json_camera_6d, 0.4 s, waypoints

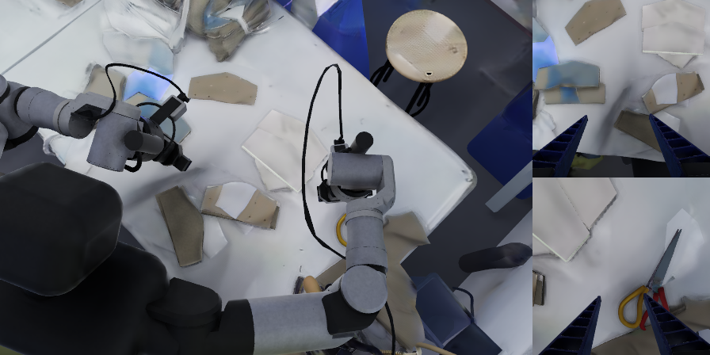R 185 51 1240, -3 16 99, 99 -11 4, 61. L -219 -69 1148, 21 0 98, 79 59 -17, 93. Camera 1274, 0 -28 -96
{"right": {"position": [0.185, 0.051, 1.240], "rotation": [-0.119, -0.980, 0.160, 0.993, -0.113, 0.044], "gripper": 0.061}, "left": {"position": [-0.219, -0.069, 1.148], "rotation": [0.574, -0.810, -0.123, 0.792, 0.587, -0.168], "gripper": 0.093}}

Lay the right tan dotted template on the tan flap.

{"right": {"position": [0.247, 0.051, 1.266], "rotation": [0.189, -0.966, 0.175, 0.982, 0.182, -0.053], "gripper": 0.052}, "left": {"position": [-0.127, 0.036, 1.227], "rotation": [0.472, -0.768, -0.433, 0.793, 0.585, -0.172], "gripper": 0.086}}
